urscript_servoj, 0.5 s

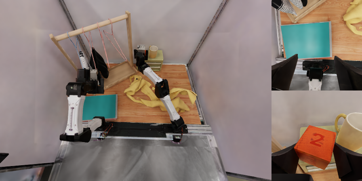R joints 32 152 145 5 40 0, 657 -20 238, 99 -13 -3, -13 -99 3, 76. L joints -1 58 85 -80 0 0, 190 304 300, 60 1 -80, 0 -100 0, 87. Camera -195 11 954, 51 2 -86, 3 -100 -1
servoj([0.5660, 2.6563, 2.5226, 0.0936, 0.6984, 0.0022]) # right
rq_move(34) # right
servoj([-0.0088, 1.0068, 1.4809, -1.4008, -0.0051, -0.0072]) # left
rq_move(1) # left

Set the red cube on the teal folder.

servoj([0.5707, 2.6148, 2.4952, 0.0886, 0.7028, 0.0067]) # right
rq_move(150) # right
rq_move(0) # left
